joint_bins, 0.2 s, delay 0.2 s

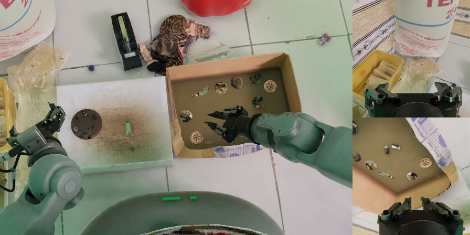R joints -18 40 -61 93 -134 13 4, 406 -64 140, 32 57 -75, -88 48 -1, 21. L joints 82 -57 -16 -116 -60 13 -64, 385 369 230, 60 43 -67, 59 -81 0, 96. Camera 114 15 1253, 26 1 -97, 2 -100 0

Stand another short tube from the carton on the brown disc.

130 130 127 116 128 129 134 56 128 128 128 128 128 128 128 255
